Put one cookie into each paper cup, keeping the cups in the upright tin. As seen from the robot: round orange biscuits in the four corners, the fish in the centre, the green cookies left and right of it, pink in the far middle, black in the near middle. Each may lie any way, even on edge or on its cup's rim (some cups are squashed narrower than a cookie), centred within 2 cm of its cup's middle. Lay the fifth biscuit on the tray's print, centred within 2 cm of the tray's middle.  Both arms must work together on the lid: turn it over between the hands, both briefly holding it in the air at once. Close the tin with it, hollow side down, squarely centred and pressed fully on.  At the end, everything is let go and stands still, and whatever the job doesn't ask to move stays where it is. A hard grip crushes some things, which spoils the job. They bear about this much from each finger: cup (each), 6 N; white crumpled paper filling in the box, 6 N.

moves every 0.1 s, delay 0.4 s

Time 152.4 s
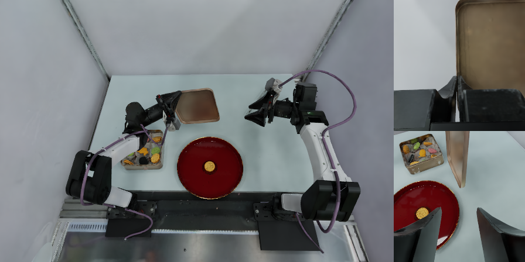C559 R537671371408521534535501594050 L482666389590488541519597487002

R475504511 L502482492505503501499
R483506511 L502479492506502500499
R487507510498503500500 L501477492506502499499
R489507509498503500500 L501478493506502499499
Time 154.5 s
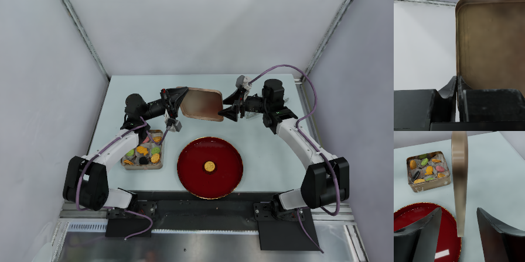C559 R516673377405515528528500596050 L488657384595489529513599497002

hold
hold
R500500500500500500460
R500500499500499500460
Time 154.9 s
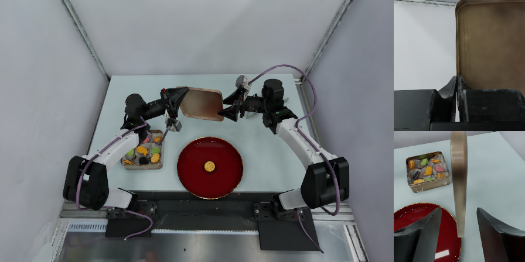C559 R516672377405515528529500596050 L488657384595488529513599498002

R500500499500499500461
R499500499500499500487
R500500499500499500488
R500500499500499500488
hold
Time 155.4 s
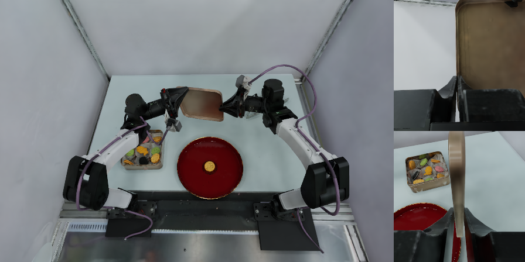C559 R516672377405515529529500596013 L488657384595488529513599498002

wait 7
R499499499
R499499498
R499499499
R500499499
R500498499
R500498499
hold
hold
hold
hold
hold
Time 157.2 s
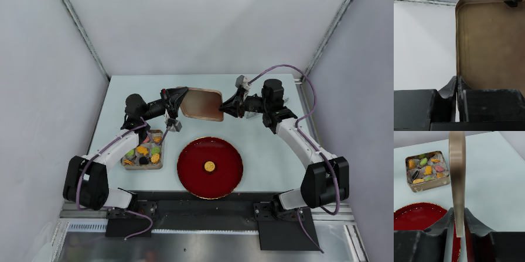C559 R516673377405515528529499596013 L488657384595488529513599497002

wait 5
L500500500499500500529
L500500500499499500529
L500500500499499500525
R499498501
R499498501
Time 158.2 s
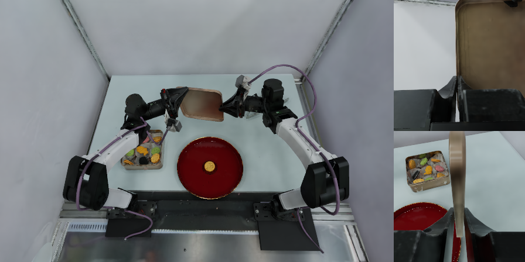C559 R516673377405516528528500596013 L487657384595488529513599498016

R499498501
R499498501
R499498501 L486502496
R499498501 L473503492
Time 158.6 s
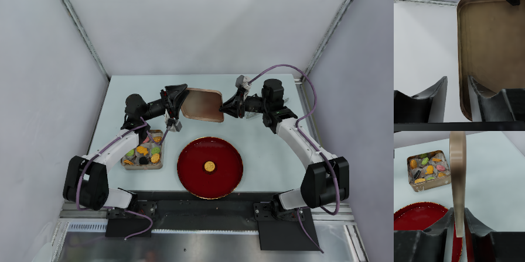C559 R516673377405516528528501596013 L487657384595488529513599498029

L461504487498499500500
R500500502 L454502484496499499500
R501501503 L461500481495501499500
R501502503 L466501480489500498500
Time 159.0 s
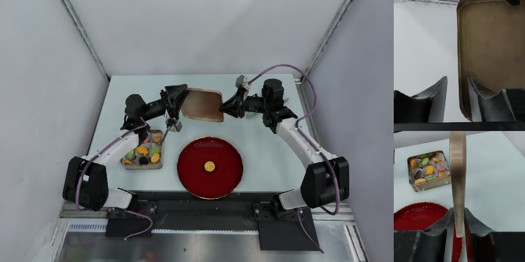C559 R516673376405515527527501596013 L486658383594489531513599497029

R502502503 L468503481484499497500
R496514503505501499490 L469508482478496497500
R491525502510500498490 L470511484474494496500
R481535499516498497490 L474517486472493496500
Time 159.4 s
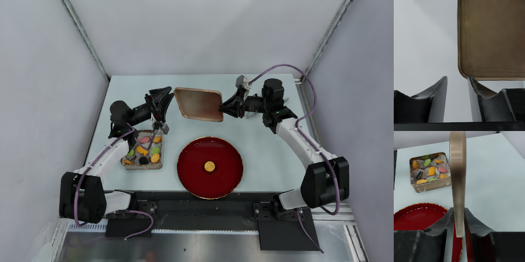C559 R515672376404514526526500597013 L471657381591488539514599497029

R475542497519497496490 L475521489470492495500
R471534498523497497490 L475522492470491494500
R470526499526497497490 L475519492470490494500
R472517500528498497490 L477516491472489494500
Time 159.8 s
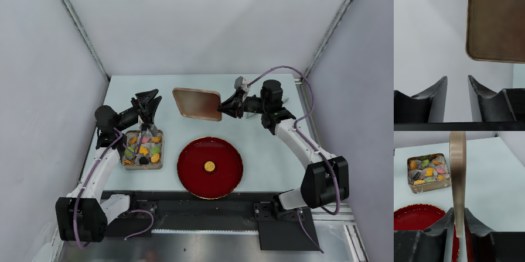C559 R512675375404513525524493597013 L460656375587492549518597484029

R473512500528498497490 L478514490473489494500
R474512500528498497490 L480516489473488494500
R475515500527498497490 L481518489473488493500
R476517499526498497490 L482519489473488493500
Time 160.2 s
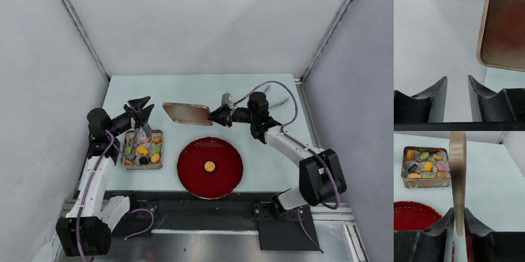C559 R502683372403511520516472595013 L453661372580502559525590463029

R477518499526498496490 L482518488473488493500
R477516498526498496490 L482516488474488493500
R477515498527498496490 L482515488475488493500
R477515498527498496490 L483516487475488493500
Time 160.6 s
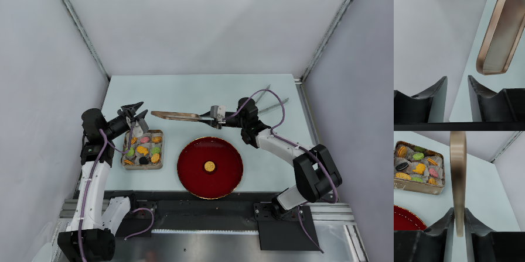C559 R492684370401508515509448585013 L447666369572514568534578448029

R477515498527498497490 L483516487475487492500
R476513499527498497490 L484515487476487492500
R476511499527498497490 L484514487476487492500
R474508499528497497490 L483516488476487492500
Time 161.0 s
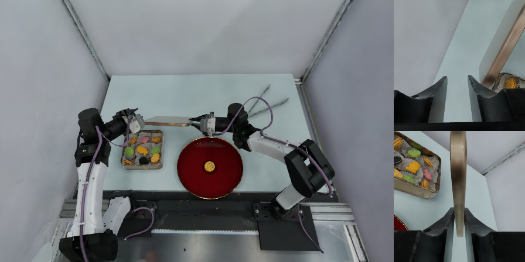C559 R482688367401507510501427568013 L440671365561530573546562436029

R473504499529497498490 L483516488476487492500
R471501500530497499490 L483516487476487492500
R470501499530497499490 L484514486477487492500
R467503499529497499490 L483514485478487492500
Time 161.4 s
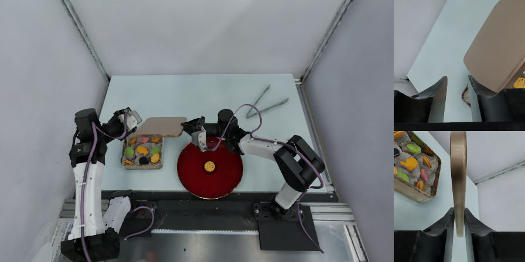C559 R475692364401509506495415552013 L435675362553542574556548432029

R465504498529497499490 L482514485478486492500
R462507497528497499490 L482515484479487492500
R461510497527498498490 L482515485480487492500
R470509499522499499490 L488509488485491492500
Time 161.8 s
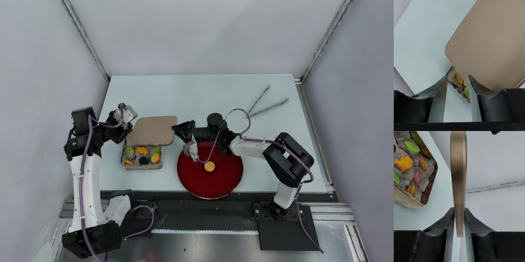C559 R465694362401511501490405528013 L429681358544557569567530432029

R476515502515501499490 L489508489488492493500
R482519504509502500490 L490506491490493493500
R483521506506503500490 L489506492492494494500
R484519504504503501490 L491504494493495494500
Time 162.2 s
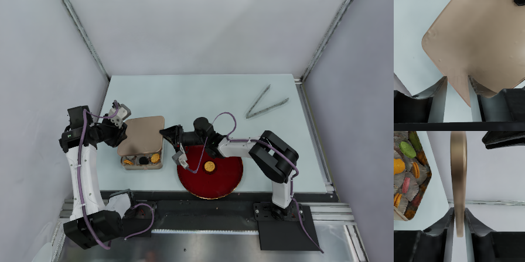C559 R452697358401512497487401504013 L422688354537571560577514437029

R487513503504503501490 L493502496495497495500
R491504504504503502490 L497498500498499495500
R496501506504503503490 L500495502501500496500
R498502507503503503490 L502493504502501496500
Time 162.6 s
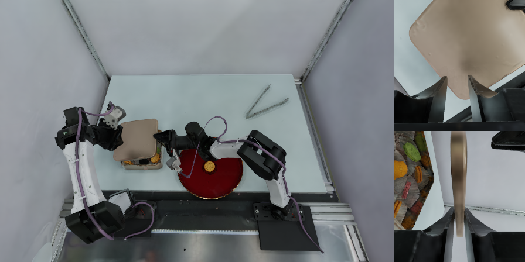C559 R446706357401515497485401499013 L418692350534577554582503443029

R500506507502503502490 L502492505503501497500
R500509506502503501490 L502492506503501497500
R501510506 L502492506504501497500
R501510505 L502493506503501497500
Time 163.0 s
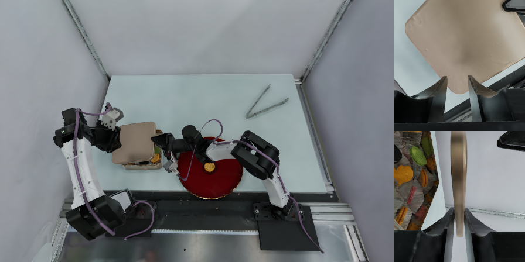C559 R444707357401514497486401497013 L417693349534578552583501445029

R501509505 L503495504503502496500
R502507504 L504496504502502496500
R502505504 L505498502502502497500
R502503504 L504499501
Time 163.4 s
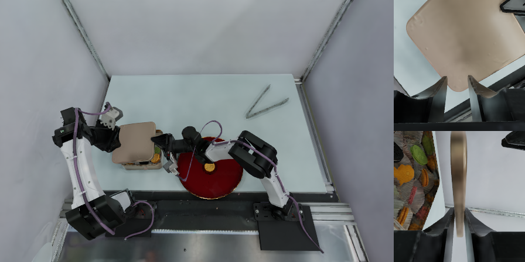C559 R444710358401513498487401496013 L416692349533578553584501445029

R502504504 L503500500
R502504504
R502505503
R502505502
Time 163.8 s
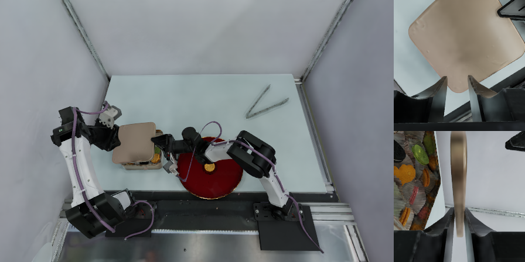C559 R444710358401513498487401496013 L417691350536576554583500444029

R502505501
R502504500
R502504500
R502504499
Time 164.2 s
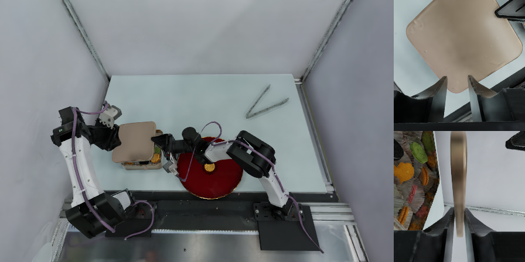C559 R444710359401513500488401495013 L417691350537576554583500444029

R502504499
R501502500
hold
hold
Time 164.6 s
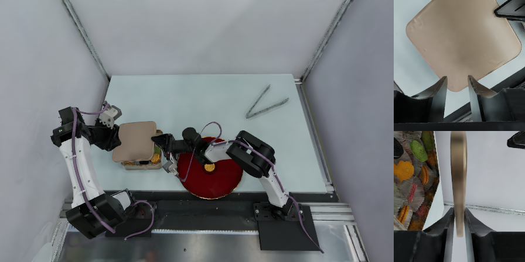C559 R444711359401513500487401495013 L417691350537575554583500444029

hold
hold
hold
hold
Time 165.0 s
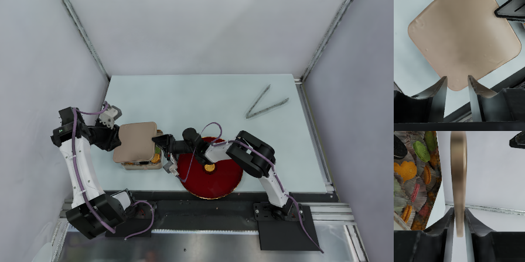C559 R444711359401513500487401495013 L417691350537576554583500444029

R501510499500499501490
R502519499500500502490
R502525499
R503526498499500503490
R502515499500500504490
R501505499501500505490
R500500499500500505490
R501500500500500504490
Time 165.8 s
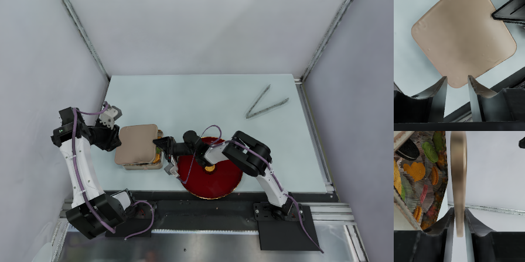C559 R445721358401514500486401496013 L417691350537576554583500444029

R501504500499500503490
R501507500
R501507499
R501506499
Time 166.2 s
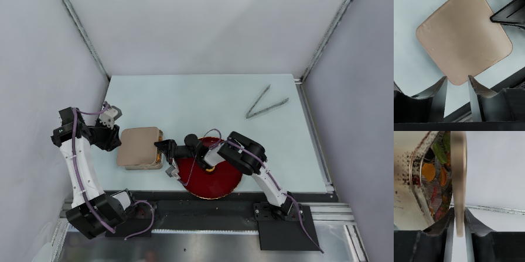C559 R445722358401511500489401494013 L417691350537576554583500444029

R501502499
hold
hold
hold
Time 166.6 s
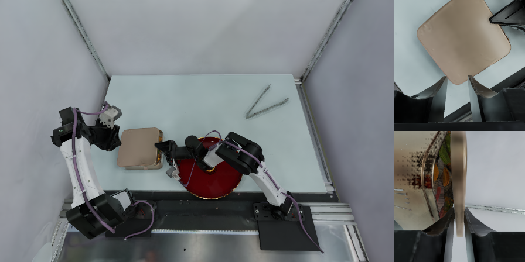C559 R445724358401510500490401494013 L417691350537576554583500444029

hold
R500502499
R500502499
hold
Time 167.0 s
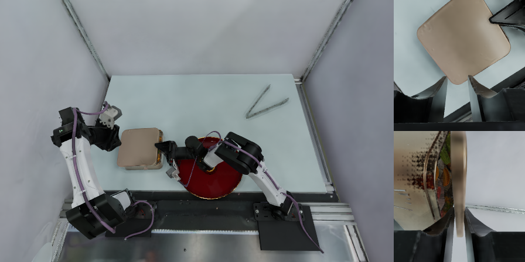C559 R445724358400509501491401494013 L417691350537576554583500444029

hold
R502499503
R504499506
R506499508
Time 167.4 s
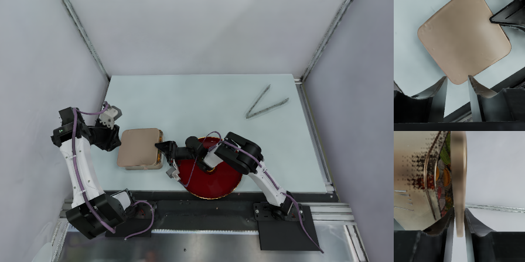C559 R445725358400509500491401495013 L417691350537576554583500444029

R506499509
R505499507499501500490
R504500504496500500490
R504499502497500500490
R505498503
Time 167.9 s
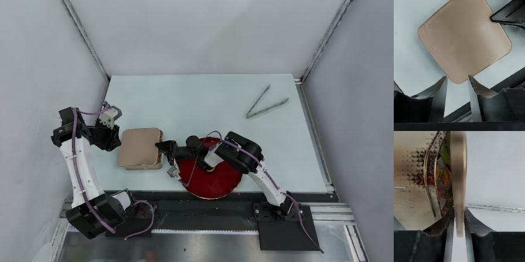C559 R446725360400509500491400496013 L417691350537576554583500444029

R505497503
R505496503
R505497504
R506497504
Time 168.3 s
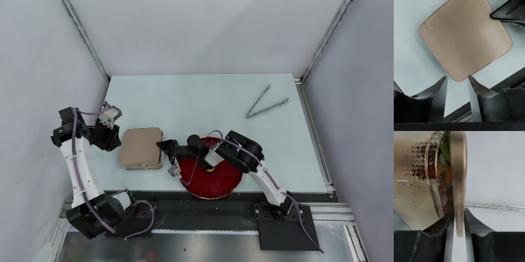C559 R447725360400509500491400498013 L417691350537576554583500444029

R505497504
R504497504
R503497504
R503497504
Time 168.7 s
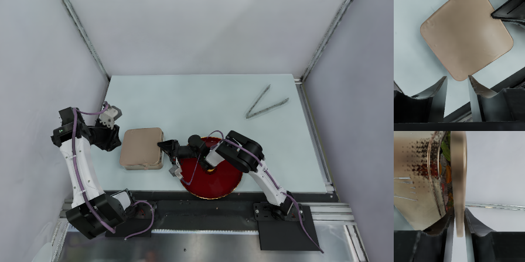C559 R448725360400509499491400498013 L417691350537576554583500444029

R503497504
R502497504
R502497503
R501497503
R501497503
